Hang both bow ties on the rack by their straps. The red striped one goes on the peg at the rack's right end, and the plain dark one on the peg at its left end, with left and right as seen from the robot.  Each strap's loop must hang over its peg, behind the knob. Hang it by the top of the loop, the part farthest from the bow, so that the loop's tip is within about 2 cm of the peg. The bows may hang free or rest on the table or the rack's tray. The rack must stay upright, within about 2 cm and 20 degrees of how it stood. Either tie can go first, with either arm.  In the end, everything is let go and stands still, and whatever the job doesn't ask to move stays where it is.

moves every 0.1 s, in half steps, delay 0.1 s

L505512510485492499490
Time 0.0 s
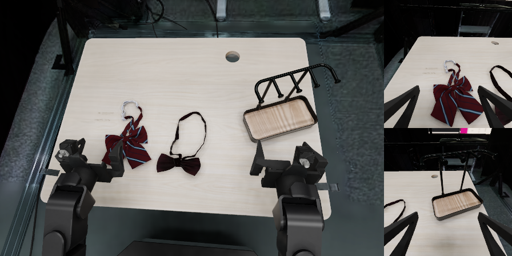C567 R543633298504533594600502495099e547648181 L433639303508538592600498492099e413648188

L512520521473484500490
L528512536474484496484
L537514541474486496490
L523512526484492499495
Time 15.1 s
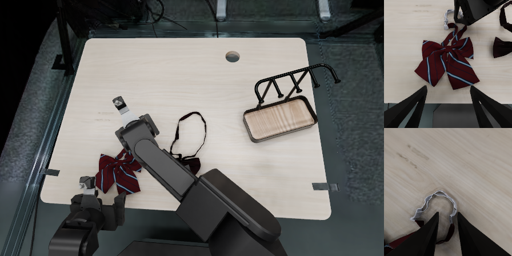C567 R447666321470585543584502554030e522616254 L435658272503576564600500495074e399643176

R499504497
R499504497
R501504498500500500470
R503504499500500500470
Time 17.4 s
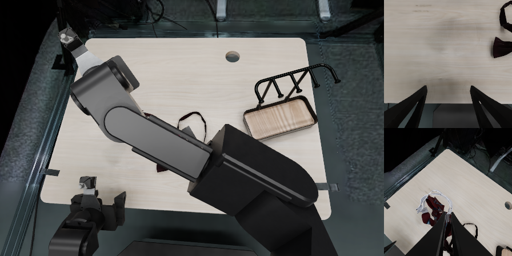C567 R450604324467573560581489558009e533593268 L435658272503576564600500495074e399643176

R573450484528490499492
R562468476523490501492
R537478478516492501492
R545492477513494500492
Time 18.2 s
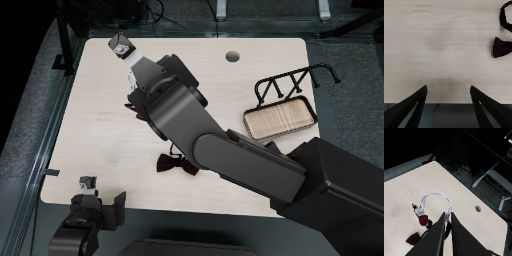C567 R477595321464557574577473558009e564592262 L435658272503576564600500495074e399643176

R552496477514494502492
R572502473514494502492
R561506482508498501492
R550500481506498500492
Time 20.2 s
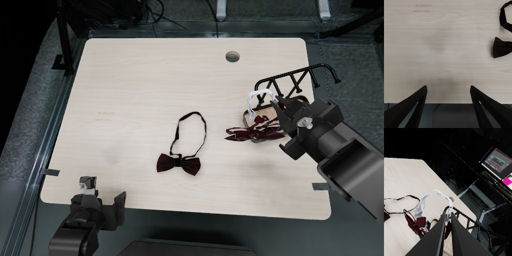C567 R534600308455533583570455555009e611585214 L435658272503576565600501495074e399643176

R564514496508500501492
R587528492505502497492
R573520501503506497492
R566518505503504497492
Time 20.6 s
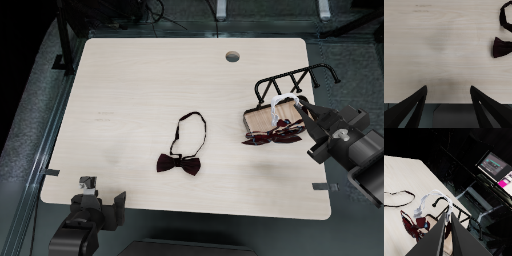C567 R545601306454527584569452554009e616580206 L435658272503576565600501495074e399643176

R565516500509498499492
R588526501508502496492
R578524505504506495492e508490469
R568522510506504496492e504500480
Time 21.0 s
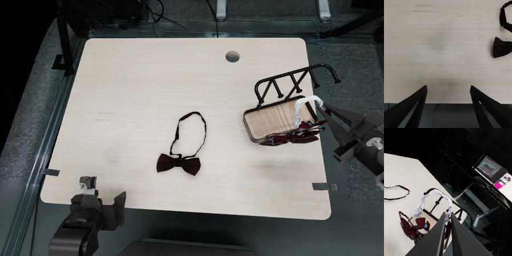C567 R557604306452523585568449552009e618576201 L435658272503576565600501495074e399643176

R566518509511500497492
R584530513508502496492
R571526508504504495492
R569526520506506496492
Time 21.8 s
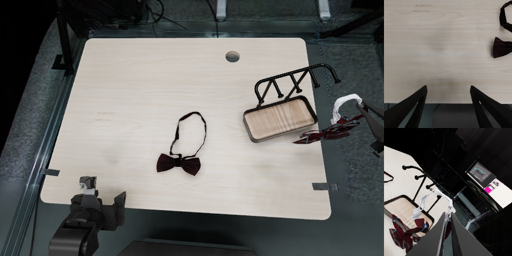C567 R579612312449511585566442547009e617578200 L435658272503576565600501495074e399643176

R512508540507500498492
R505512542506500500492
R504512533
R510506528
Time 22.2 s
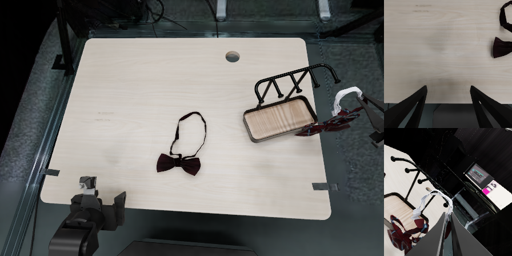C567 R581615318449508585566440545009e615582205 L435658272503576565600501495074e399643176

R507502523505502497492
R504502520
R500506519
R500502519
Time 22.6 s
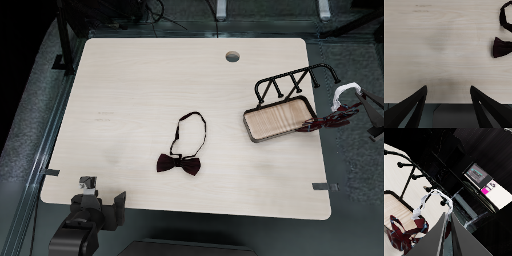C567 R582616321449507586566439544009e614584208 L435658272503576565600501495074e399643176

R502502520503498499492
R501502515
R503500511
R501498504
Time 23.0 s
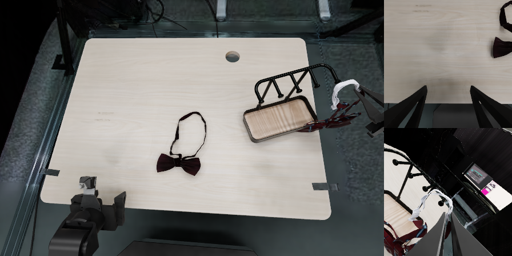C567 R583617323449506586566439544009e613585210 L435658272503576565600501495074e399643176

R499496504
R499496504
R499496504
R499498504
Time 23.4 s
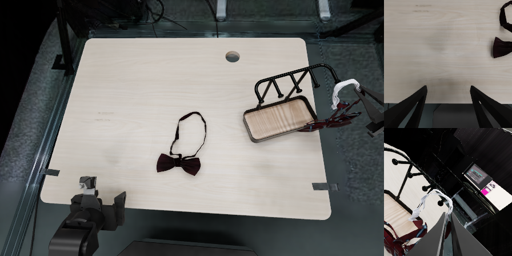C567 R583617324449506586565438544009e613585210 L435658272503576565600501495074e399643176

hold
hold
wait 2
R499504504
R498508508
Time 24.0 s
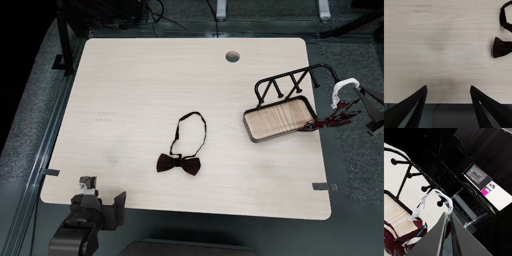C567 R583617324449506586565438543009e613585211 L435658272503576565600501495074e399643176

R493508521
R492506531
R491498539
R492498537
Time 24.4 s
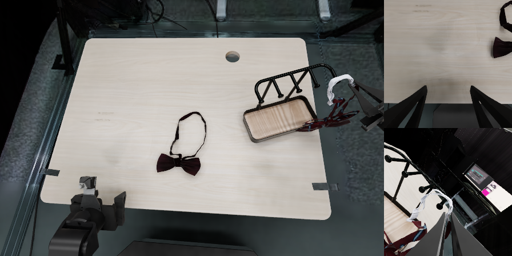C567 R581618329448506585565438544008e611587215 L435658272503576565600501495074e399643176

R497506535
R499512529
R501514523
R503508511
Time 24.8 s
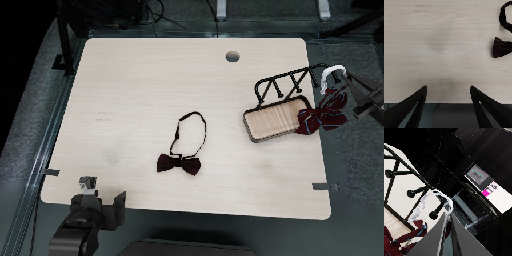C567 R579619335448506585565438544008e608588221 L435658272503576565600501495074e399643176

R507510504
R508514502
R506518502
R502516501
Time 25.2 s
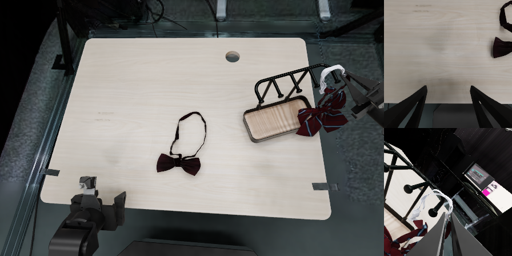C567 R580621336448506585565438544008e606589223 L435658272503576565600501495074e399643176

R504516501
R504518499
R504514499
R503512499
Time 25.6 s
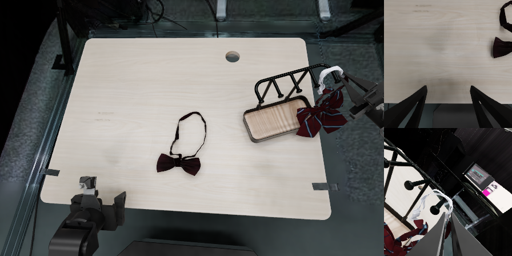C567 R580622336448505585565438543008e606590223 L435658272503576565600501495074e399643176

R503512497
R503510497
R503510497
R503510497
R503510497
R501510498
R503506499
R503506499
R503506499
R503504499
R503504499
R503504499
R503504499
R503504499
R501504498
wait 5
R500502500500500500514 L521494519498510499490
R502502501 L543490541497520501490
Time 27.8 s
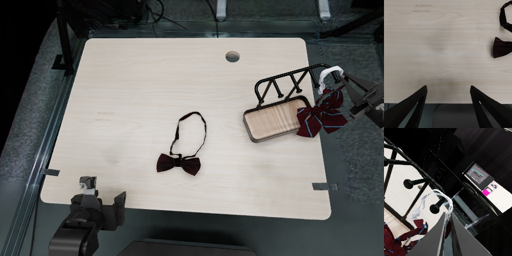C567 R580623337448505586565438543009e606590224 L436658273504577564600501494071e399643177

L555484558499526502495
R497486503 L552492553495526503490
R492480504 L547498549492526504490
R492480504 L545496550494524504495
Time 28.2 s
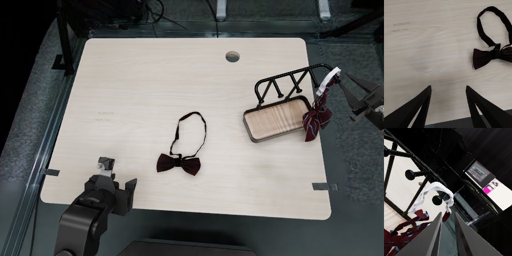C567 R582625336449508586565438544020e606590223 L447654283514577562597501476056e399644192

R497478497 L541498553494522504491
R499478489 L544502552492524504491
R499482485 L540504551492522504495
R504482468 L537506554492522504490
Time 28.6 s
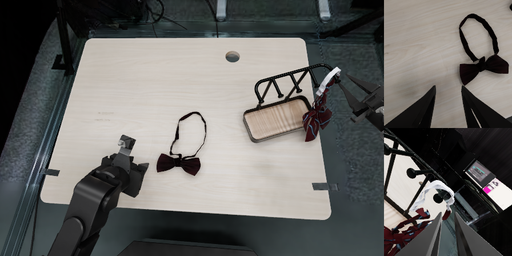C567 R582626335450508586565438544020e606590222 L456652293523579556591502459043e400642208

R506478456505496504500 L538510557492524504490e496472583
R508474450505496504500 L538512559492524504495e498468583
R511472447506498502500 L531514561494522506500
R508470444507496504500 L531520561492522506500
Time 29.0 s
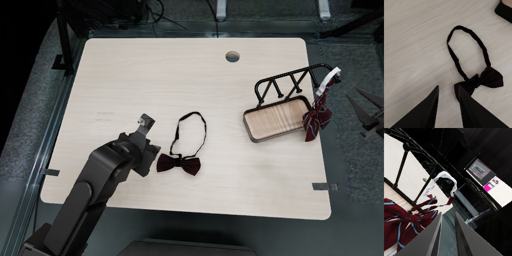C567 R587628326450510586565438544020e610588215 L465651304531581549582502443033e401637224

R508472437505494504500 L537522560492522504500
R499474464505496504500 L540518564492522504500
R487472489505496504500 L548518560491522503500e526456580
R477470505507496504500 L550516552491520501500
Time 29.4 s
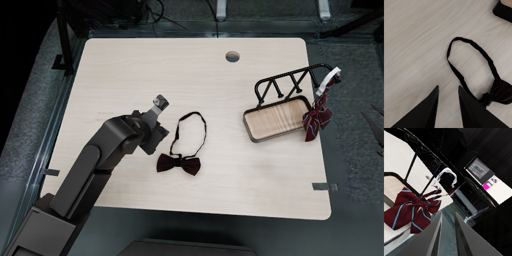C567 R592627316451511586564437544020e614585207 L470653317536584541571503430033e402630238

R475472505506496506500 L536516533493514502500
R479472506506496506500 L532516523492510499500
R480474504506496506500 L536512518492514499500
R486482504505496504500 L537504521494512500500
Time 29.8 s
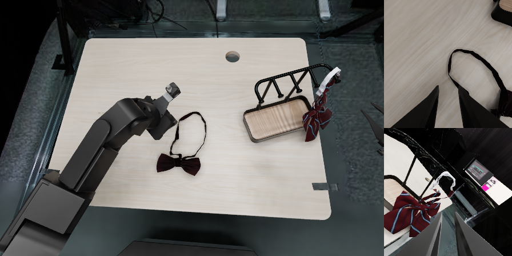C567 R591626317450509586565438544020e614585206 L475655324539586534563502423033e406624249

R491488503 L534498519496508499500
R496492505 L530504510496508499500
R497492503 L528508505496508499500
R499496502 L528506505496506499500
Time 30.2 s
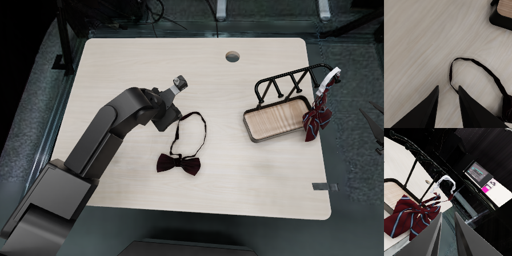C567 R589625317449507586565438544020e614585206 L479654329540586531559502419033e409619254

R497496501 L528502505496506499500
L530500505496508499500
L528500505496506499500
L523502501
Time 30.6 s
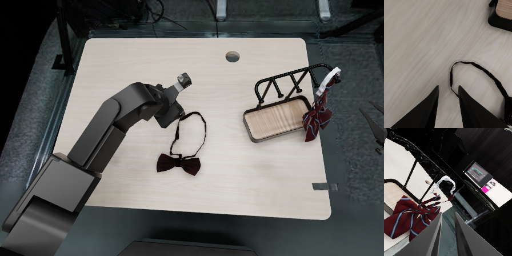C567 R589624317449507586565438544020e614585207 L481654331540587529556502417033e411617257

L521504494
L520504492
L520504492
L520504492
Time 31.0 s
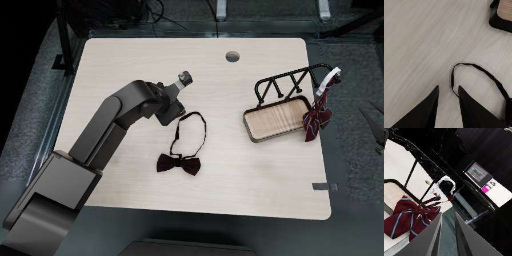C567 R589624317449507586565438544020e614585207 L481654332540587529555502417033e412616258

L515504494
L508502496
L501502498
hold
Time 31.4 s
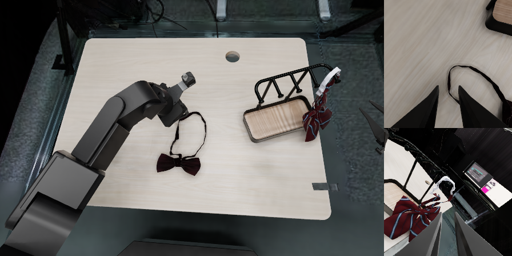C567 R589624317449507586565438544020e614585207 L483654331541587528555501416033e413616258

hold
L503508499
L503514499
L503518499
L501518498
L501520498
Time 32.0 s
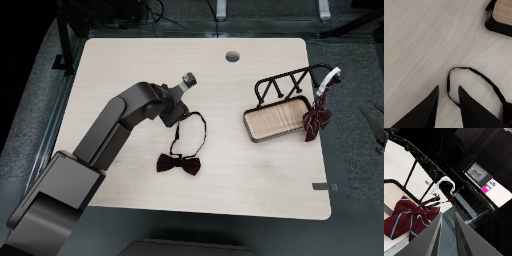C567 R589624317449507586565438544020e614585207 L484655331543586527555500416033e413616258

L501520498
L499520497
L499520497499502502500
L497522497
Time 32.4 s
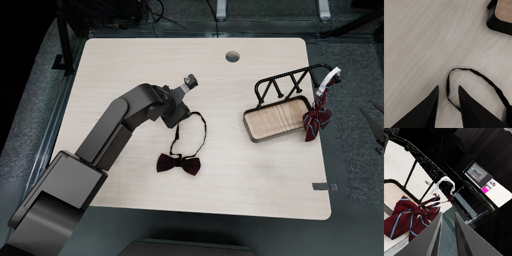C567 R589624317449507586565438544020e614585207 L485658331543586527554500416033e414616258

L497524497
L499524497
L499524496
L497522495
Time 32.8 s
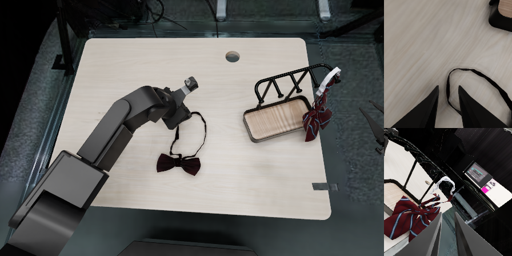C567 R589624317449507586565438544020e614585207 L485660331543586527554500416033e414616259

L497522495
L497526495
L498528493
L496528492
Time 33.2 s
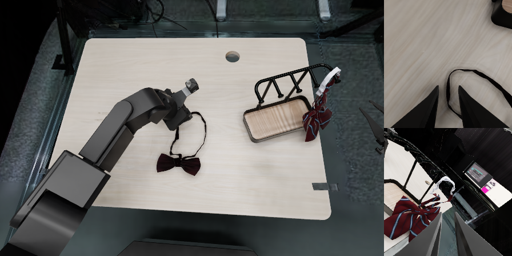C567 R589624317449507586565438544020e614585207 L485662332543586528554500416033e415616259

L496528492
L496528492
L496528492
L496528494
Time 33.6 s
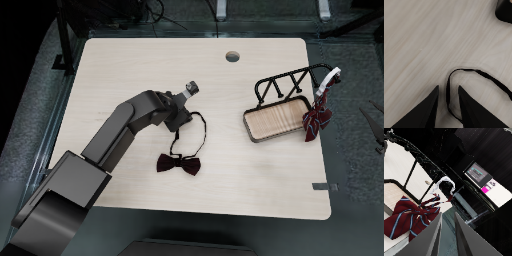C567 R589624317449507586565438544020e614585207 L485665332543586528554500416033e415617259

L498522493497500501467
L500500500500500500467
L500500500500500500481
L500502500500500500494
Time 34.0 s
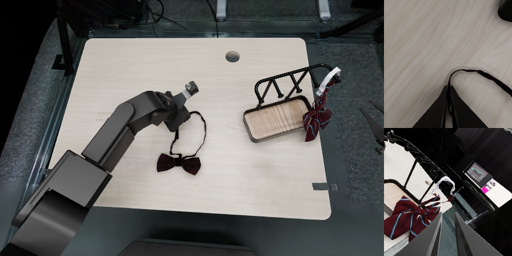C567 R589624317449507586565438544020e614585207 L485666332544585528554500416006e416616259

L498502499500500500494
L498502499500500500494
L499454496
L498408493502498501494
L504372493523498493494
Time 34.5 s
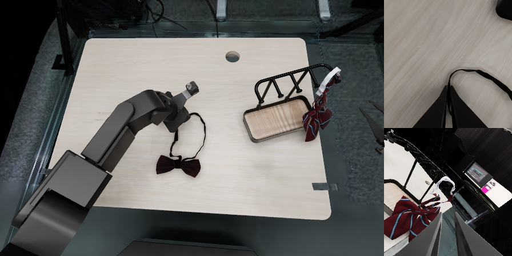C567 R589624317449507586565438544020e614585207 L485663330542587525554498416004e415617258

L504364489537496489500
L497382470540494492500
L506390462541494490500
L524394453542496486498
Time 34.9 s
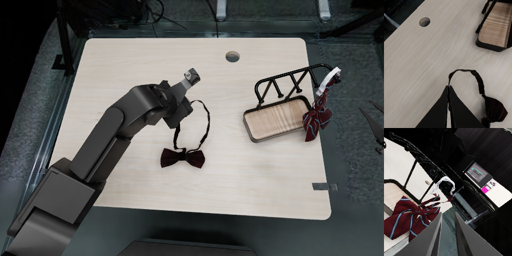C567 R589624317449507586565438544020e614585207 L489639328545577545558513420002e412621254

L531398451542494486498
L546414443540496486498
L567422438538498485498
L577442437532500485498
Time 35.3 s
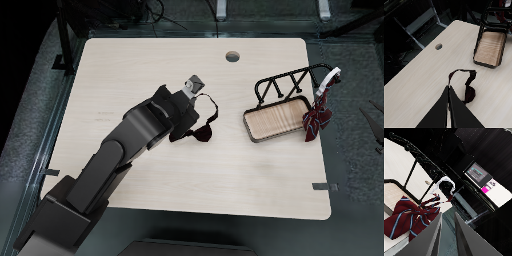C567 R589624317449507586565438544020e614585207 L494622321546558568565530430002e414627248

L573456444530502487498
L554472457524500491498
L559478462522498490498
L562480465525498487498
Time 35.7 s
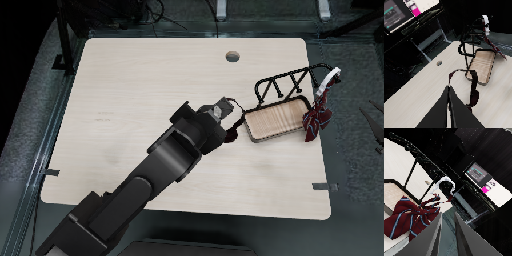C567 R589624317449507586565438544020e614585207 L507614313548539579569539439002e423632243

L559490467520500490498
L545506479517498493498
L536508493517496493498
L533518496515496494498
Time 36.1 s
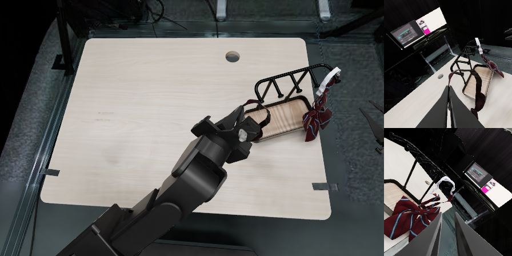C567 R589624317449507586565438544020e614585207 L518609309550520584573543447002e431635240

L527518494512498495498
L516520503509496497498e503496505
L507516511509496497498e494492511
L506518515510500501498
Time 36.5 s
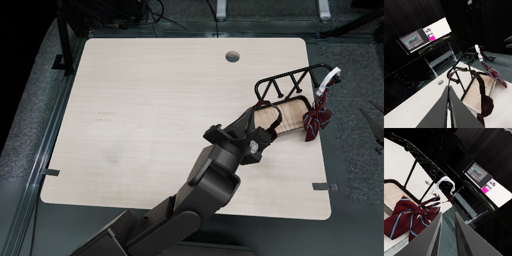C567 R589624317449507586565438544020e614585207 L524610308549509587577543452002e434636238

L495510522511496497498
L495508522513494498498
L496512518513494500498e496492513
L501510509e496492513
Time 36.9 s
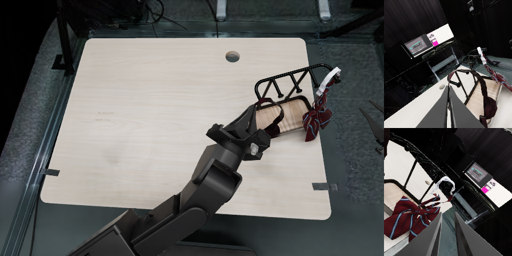C567 R589624317449507586565438544020e614585207 L524612311547500588579544458002e435635238

L503504503
L492498506
L491498508
L492498506
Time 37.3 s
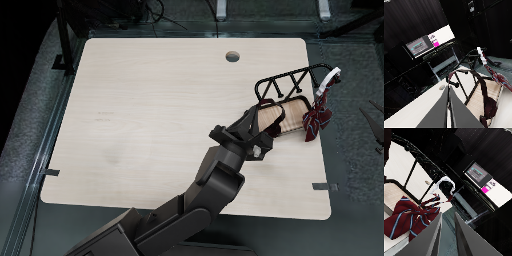C567 R589624317449507586565438544020e614585207 L525613311547499588579545458002e435635239

L492498506
L492500504
L492500504
L495500503
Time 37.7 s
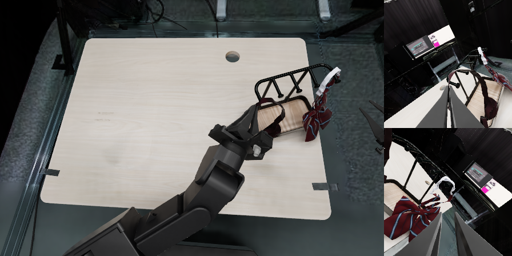C567 R589624317449507586565438544020e614585207 L525613311547499588579545459002e435635240

hold
hold
hold
hold
hold
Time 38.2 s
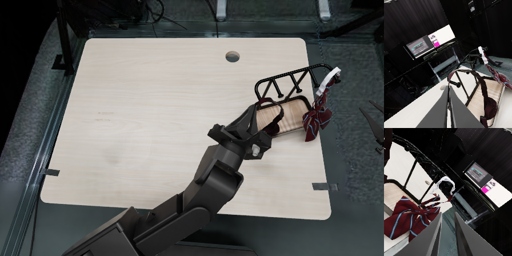C567 R589624317449507586565438544020e614585207 L525613312547499588579545459002e434634240

hold
L494498504
L489496507
L488496517
L489496526
L489496534e489480528
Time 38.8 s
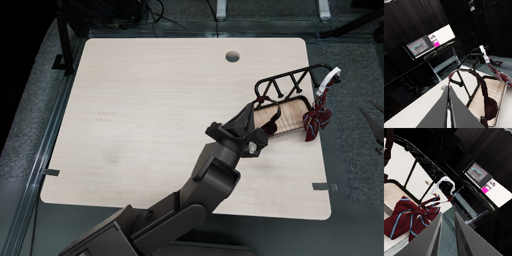C567 R589624317449507586565438544020e614585207 L523612313547498588579546459002e433634241

L488504538e486478531
L487510540
L494516538
L500530527
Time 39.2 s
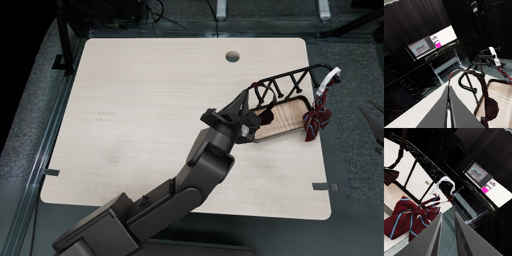C567 R589624317449507586565438544020e614585207 L521611320547497588579545459002e431630246

L505540518
L510546508
L514542502494500500498
L520534496494502498498e513500500
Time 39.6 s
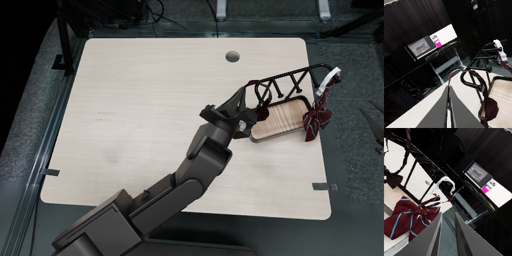C567 R589624317449506586565438544020e614585207 L520616324547497588579547460002e431629247

L520524490494502498498e512498502
L523524488
L519528494
L516528495
